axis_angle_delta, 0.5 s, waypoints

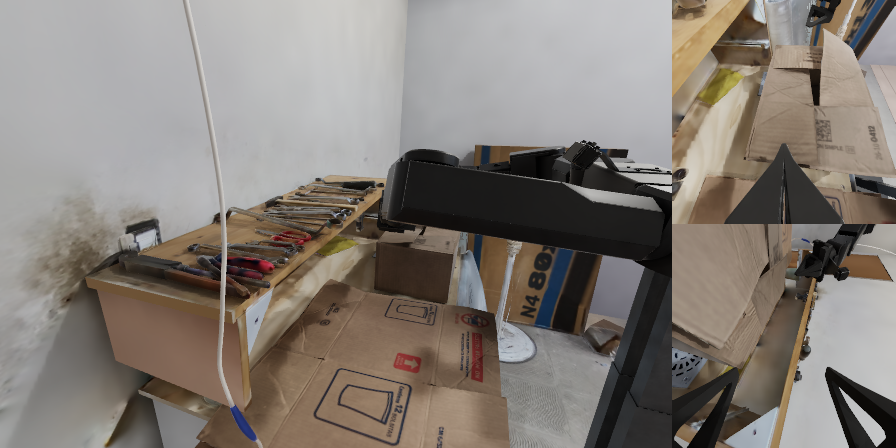R 436 -441 260, 52 81 -27, 3 29 96, 99. L 470 -131 216, 10 -79 -61, -99 -11 -1, 0. Camera 288 771 529, 37 -87 -32, -92 -39 0

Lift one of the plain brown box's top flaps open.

right position: -1.2 3.3 -3.2; rotation: 0.46 0.31 0.83 4.2
left position: -0.6 -1.3 -5.7; rotation: 0.42 0.77 -0.48 1.1
